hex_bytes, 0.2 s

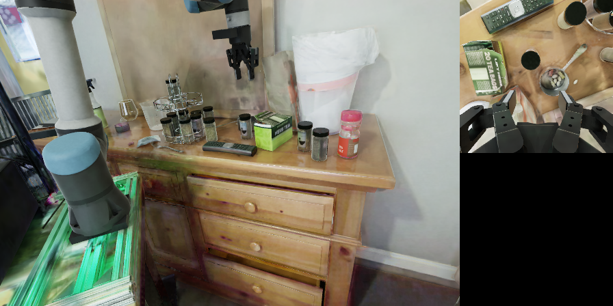R 37 128 860, 3 100 6, -65 -2 76, 56. Camera 355, -5 44 89, 99 12 0

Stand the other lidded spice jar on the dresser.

934C5A6D07C57CC3E758A
